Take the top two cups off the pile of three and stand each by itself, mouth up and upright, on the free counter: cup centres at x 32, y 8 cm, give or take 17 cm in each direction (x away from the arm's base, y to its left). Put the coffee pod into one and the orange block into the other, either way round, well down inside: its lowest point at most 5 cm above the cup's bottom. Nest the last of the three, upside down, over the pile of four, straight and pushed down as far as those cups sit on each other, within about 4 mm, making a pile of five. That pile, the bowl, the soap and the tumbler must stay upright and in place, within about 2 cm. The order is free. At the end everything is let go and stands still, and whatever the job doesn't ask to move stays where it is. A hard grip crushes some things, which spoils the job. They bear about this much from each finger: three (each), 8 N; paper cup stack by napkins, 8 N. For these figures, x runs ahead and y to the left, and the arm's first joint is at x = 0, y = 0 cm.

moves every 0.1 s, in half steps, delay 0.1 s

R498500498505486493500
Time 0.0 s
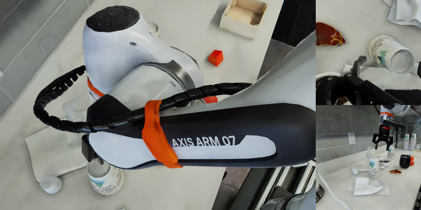C562 R478654300492598482422482440088e584543266

R499500496510470488500
R497498493516458481500
R492494490517450477500
R487492492517448475500
R487492494517446475500
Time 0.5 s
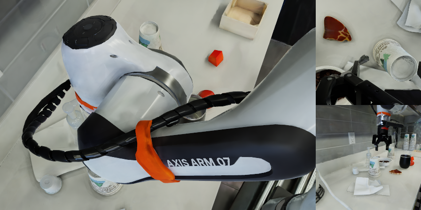C562 R479654299504600491435495424088e581543267

R486494497517446475500
R488494498517446475500
R488494498517448473500
R488492498517448473500
R488492498519448473500
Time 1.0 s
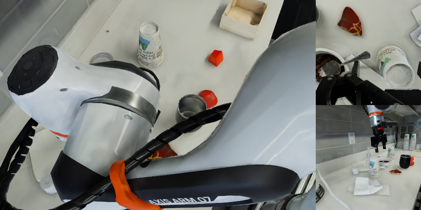C562 R478654297520598508466514407088e574544268

R486492497519448473500
R488492498520448471500
R488492498518448471500
R486492499518448471500
R486492499518448471500
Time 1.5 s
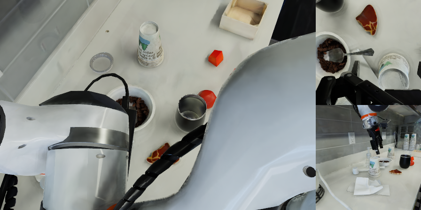C562 R477655297528593525496528404088e568545269

R486492499520448471500
R486490499520448471500
R486490499520448471500
R486490499520450471500
R486490499521450473488
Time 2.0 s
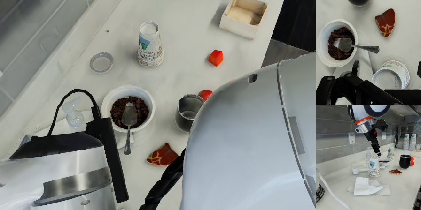C562 R476655296531584546531537412088e563546268

R484492499521450473488
R486492499522450471491
R488494500524450472500
R490494500524450472500
R492496499524450472500
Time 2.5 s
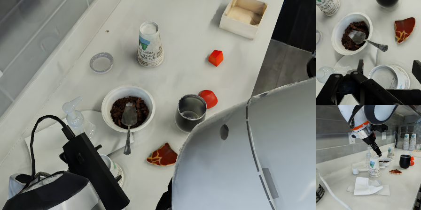C562 R473655296525572565561540431076e560547267

R496496499524450472500
R496494499526450472500
R496494501525450474500
R496494501527450475500
R496494501527450475500
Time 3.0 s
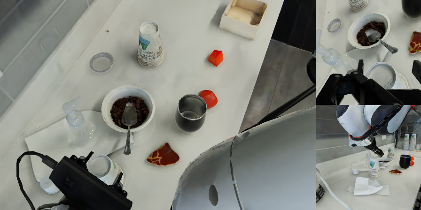C562 R472656295513559580583537459076e558548265

R496496499527450476500
R494496499527450476500
R494496499527450476500
R492498497527448476500
R492498497526448478500
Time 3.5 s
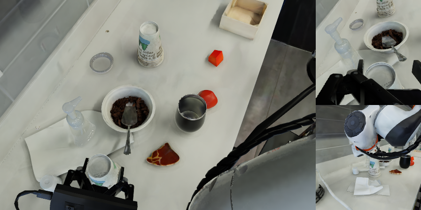C562 R470657296495544590596528491076e558548264

R493498495526448478500
R493498495526448480500
R493496495526448480500
R495494495528446483500
R495490493528446483500
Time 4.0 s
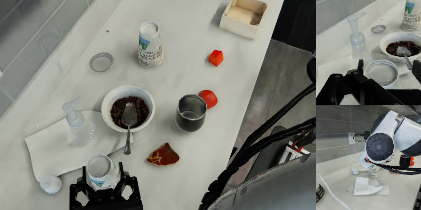C562 R468659296472530591596515524076e559548263

R497490493528448483500
R498492491521458486500
R497496493516468489500
R495498495512476492500
R495494495507484493500
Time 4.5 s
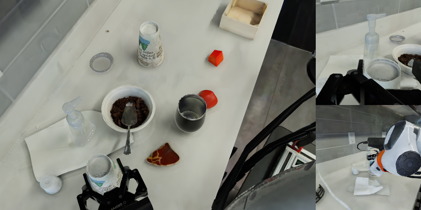C562 R467661295453521586588503548076e560547262

R496492497505490495500
R496492499503494496500
R496490499500494498500
R496490499
R496490499
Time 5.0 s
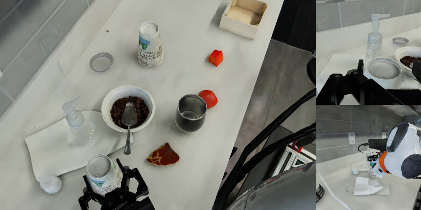C562 R467661295451521585586500550076e561547262

R498490500
R500492502
R502494502
R502496500
hold
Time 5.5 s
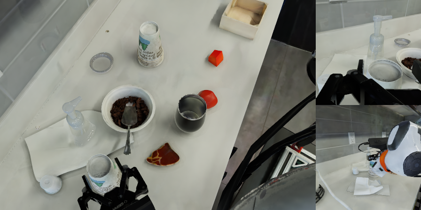C562 R467660295449521584586500552076e562547262

hold
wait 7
R487510514
R476520530
R470526539
R468532543
